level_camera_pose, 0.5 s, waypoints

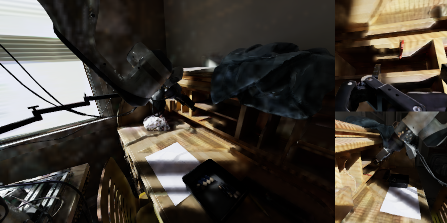R 96 211 528, 62 74 27, -40 0 92, 82. Camera 469, -3 39 92, 100 6 0
R524553382562574527460500592082

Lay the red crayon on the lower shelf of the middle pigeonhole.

hold
